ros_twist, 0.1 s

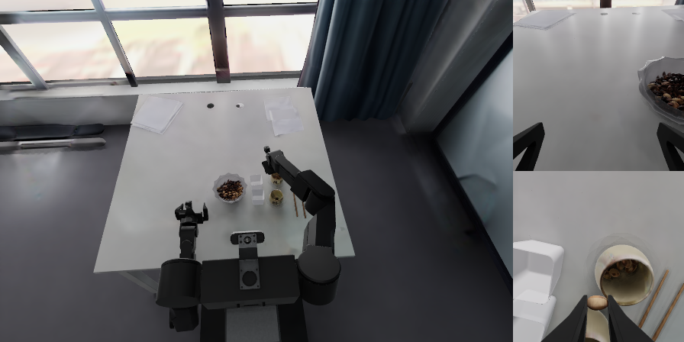R 613 -139 107, 14 3 -99, 29 -96 1, 18. L 433 254 125, 94 0 -34, -1 -100 -3, 99. Camera -176 -9 1321, 55 -3 -83, -6 -100 0

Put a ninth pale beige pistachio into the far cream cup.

right_twist: {linear: {x: 0.012, y: -0.052, z: -0.014}, angular: {x: 0.01, y: 0.03, z: 0.02}}
right_gripper: {position: 0.013}
left_twist: {linear: {x: 0.000, y: 0.000, z: 0.000}, angular: {x: 0.00, y: 0.00, z: 0.00}}
left_gripper: {position: 0.099}
